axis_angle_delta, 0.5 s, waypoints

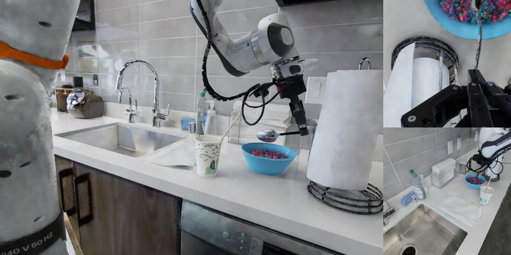R 681 -137 147, 19 -31 -93, 87 49 1, 3. Camera 6 -419 294, 62 75 -22, 77 -63 3

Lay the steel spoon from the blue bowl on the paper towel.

position: -1.7 1.3 1.4; rotation: 0.37 0.81 -0.47 1.7; gripper: 0.0
